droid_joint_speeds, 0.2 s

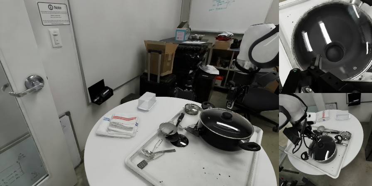R joints -12 26 -2 -130 3 155 -2, 509 -128 223, -2 1 -100, 21 98 0, 87. Camera 408 611 593, 62 -64 -46, -72 -70 1

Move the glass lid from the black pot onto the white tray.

[-0.02, 0.10, 0.01, 0.04, 0.01, 0.05, -0.02, 0.01]
